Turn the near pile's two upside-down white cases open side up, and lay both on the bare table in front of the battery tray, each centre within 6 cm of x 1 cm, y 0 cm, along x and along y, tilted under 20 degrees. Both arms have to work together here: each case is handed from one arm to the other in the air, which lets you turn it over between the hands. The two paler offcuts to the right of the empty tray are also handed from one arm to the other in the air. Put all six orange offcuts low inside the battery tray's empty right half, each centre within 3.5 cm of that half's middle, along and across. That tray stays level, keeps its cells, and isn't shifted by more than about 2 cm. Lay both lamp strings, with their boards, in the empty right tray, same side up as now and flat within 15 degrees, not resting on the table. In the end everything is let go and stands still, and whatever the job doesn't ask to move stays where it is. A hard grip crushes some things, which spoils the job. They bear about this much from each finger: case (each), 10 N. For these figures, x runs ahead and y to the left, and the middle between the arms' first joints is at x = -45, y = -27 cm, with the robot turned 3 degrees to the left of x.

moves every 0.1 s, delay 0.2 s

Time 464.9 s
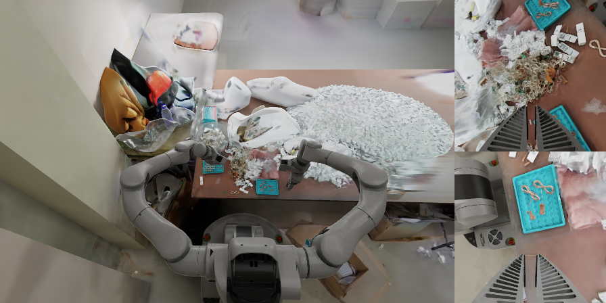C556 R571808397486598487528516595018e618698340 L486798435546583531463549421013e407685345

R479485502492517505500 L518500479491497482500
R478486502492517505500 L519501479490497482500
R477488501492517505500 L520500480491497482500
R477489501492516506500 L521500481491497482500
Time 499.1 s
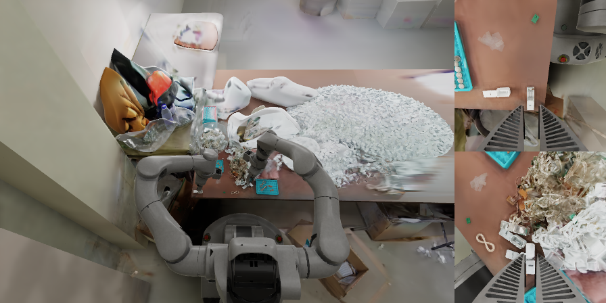C556 R520820411480597490568521570015e573703361 L446811397474596499503500400024e421680354

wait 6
R503491499 L504489501500500491500
R506482499 L509478501501500483500
R505477502504498507500 L512471503501500480500
R503477502508496514500 L512472502501500480500
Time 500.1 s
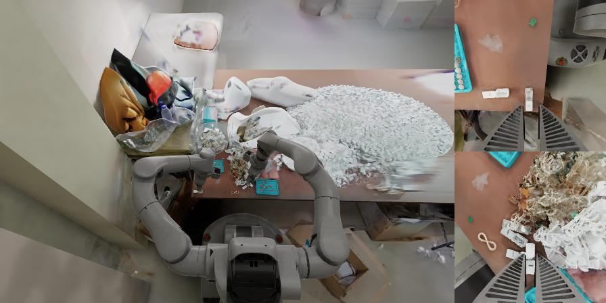C556 R520818410479597490567522571015e579701360 L447807397484599499503499400024e415678350

R503476503510496517500 L513472503501500479500
R503475504510495517500 L514472502501500479500
R503476504510495517500 L516473503501500480500
R504479502510496517500 L516474504501500480500
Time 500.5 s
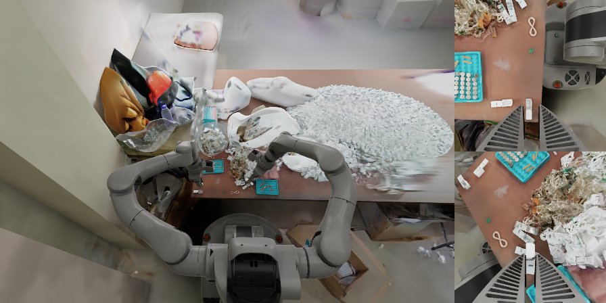C556 R519809410459591499557526578015e598695354 L453797397513599499502498400024e400676336

R504480500510496517500e545511468 L517476503501500480500
R503479499510495517500e539515468 L518478502501500480500
R501480497509495517500 L520480501500500480500e491505487
R501482497509496516500 L521482501500501480500e494505491
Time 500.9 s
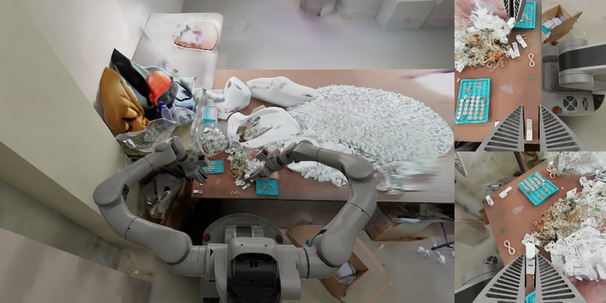C556 R519801410438578507544527586015e615697343 L461786397540592499502498400024e393678327

R502483496509496516500 L522481505502501480500
R503484494508495516500 L524484504501500481500
R503485494508495516500 L525488502500500481500
R503486495509495516500 L526489502501500480500
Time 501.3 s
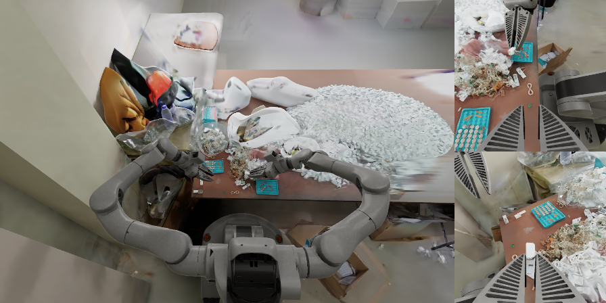C556 R518791409421560511531524592015e624704333 L471778397565576498500498400024e390681324

R502485494509495516500e505527484 L526492502501500480500
R502486493509495516500e501529488 L527493501501500481500
R503491489508495516500 L528495501500501481500
R501491487509494516500 L529496501500501480500
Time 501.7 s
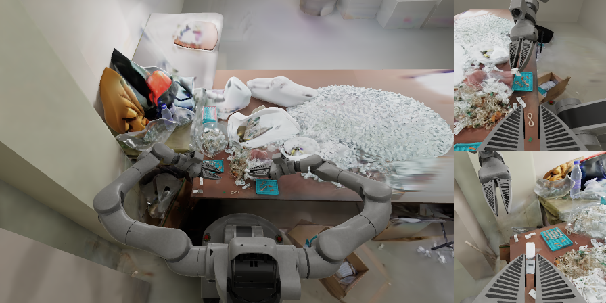C556 R518782407407535511518516597015e626714327 L484772398585552499499498400024e392689328

R498489486509494516500 L529500500500501481500
R498492484508495516500 L529501498500501481500
R497497482508495514500 L528502498501501482500
R497503482507495512500 L524504498500501485500
